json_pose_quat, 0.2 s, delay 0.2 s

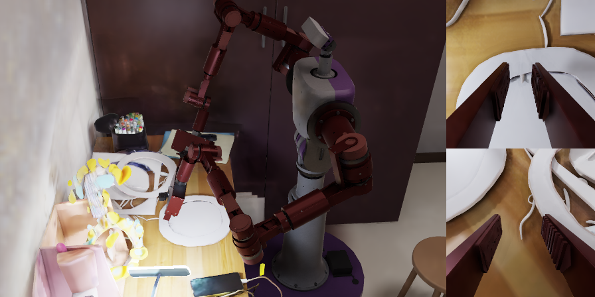R 487 -115 57, 37 45 -81, 76 -65 0, 40. L 554 127 58, 34 -5 -94, -14 -99 1, 21. Camera 501 1496 1272, -9 -82 -56, -99 11 0
{"right": {"position": [0.487, -0.115, 0.057], "rotation": [0.131, -0.864, -0.400, -0.278], "gripper": 0.040}, "left": {"position": [0.554, 0.127, 0.058], "rotation": [0.015, 0.982, -0.068, 0.174], "gripper": 0.021}}

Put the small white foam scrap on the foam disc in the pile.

{"right": {"position": [0.489, -0.115, 0.048], "rotation": [0.134, -0.862, -0.398, -0.283], "gripper": 0.028}, "left": {"position": [0.554, 0.126, 0.050], "rotation": [0.012, 0.984, -0.047, 0.174]}}
